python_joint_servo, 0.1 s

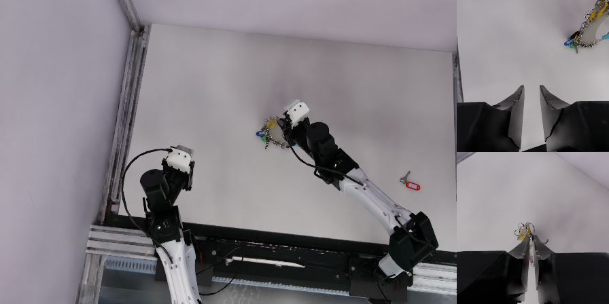R joints 42 103 78 3 0 -2, 399 58 205, 67 64 -38, 70 -72 4, 1. L joints 21 39 45 -37 32 17, 241 315 232, 87 -24 -43, -26 -97 2, 19. Camera 11 173 1369, 23 3 -97, 11 -99 0
right.servo_j([0.733, 1.806, 1.361, 0.053, -0.008, -0.042])
right.gripper.move(0.001)
left.servo_j([0.368, 0.686, 0.785, -0.653, 0.567, 0.302])
left.gripper.move(0.019)

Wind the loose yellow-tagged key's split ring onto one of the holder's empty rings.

right.servo_j([0.740, 1.814, 1.328, 0.006, -0.009, -0.021])
right.gripper.move(0.000)
left.gripper.move(0.020)
